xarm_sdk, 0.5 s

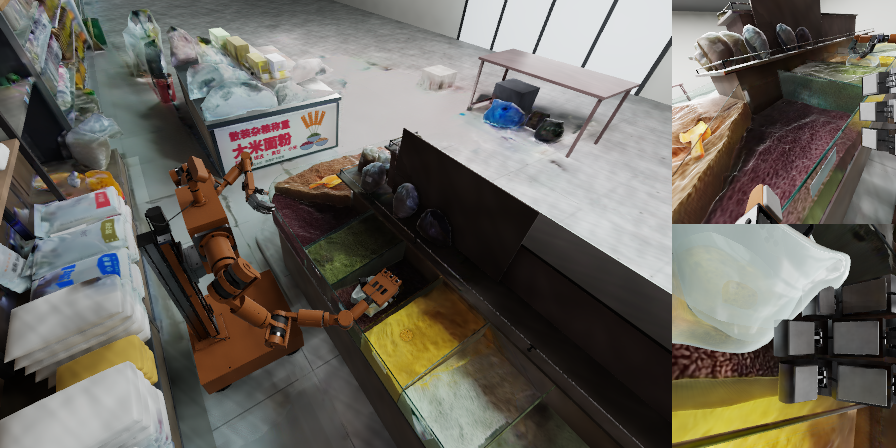R 688 -494 143, 10 18 -98, -79 61 3, 0, tips -141 -59 123, -116 -74 98, -72 -83 96, -53 -109 85. L 432 438 203, 93 2 -38, 14 -95 29, 121, tips -132 38 143, -216 178 107, -191 209 105, -161 233 94. Base. Head 0 41. Camera 29 -1208 1517, 35 63 -69, 87 -49 0
right.set_servo_cartesian([688.1, -493.5, 142.5, 178.1, 11.5, -128.2])
right.set_gripper_position(0)
right.move_thumb(-140.7, -59.0, 122.6)
right.move_index(-116.1, -73.9, 97.6)
right.move_middle(-72.0, -82.6, 96.1)
right.move_ring(-52.7, -108.6, 85.5)
left.set_servo_cartesian([431.5, 437.6, 202.8, 142.6, -61.8, 42.2])
left.set_gripper_position(850)
left.move_thumb(-131.5, 37.6, 143.1)
left.move_index(-216.4, 177.9, 106.6)
left.move_middle(-191.3, 208.7, 105.0)
left.move_ring(-161.3, 232.8, 93.6)
base.move(0.0, 0.0, 0.0)
head.move(0.0, 41.1)

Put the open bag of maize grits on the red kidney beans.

right.set_servo_cartesian([688.7, -496.4, 136.7, 176.4, 13.4, -128.8])
right.move_thumb(-140.7, -58.8, 122.8)
right.move_index(-116.1, -73.7, 96.5)
right.move_middle(-71.9, -82.5, 95.7)
right.move_ring(-52.6, -108.4, 85.3)
left.set_servo_cartesian([431.8, 437.6, 202.8, 142.6, -61.8, 42.3])
left.move_index(-215.8, 177.4, 107.1)
left.move_middle(-190.6, 208.1, 105.7)
base.move(0.0, 0.0, -0.1)
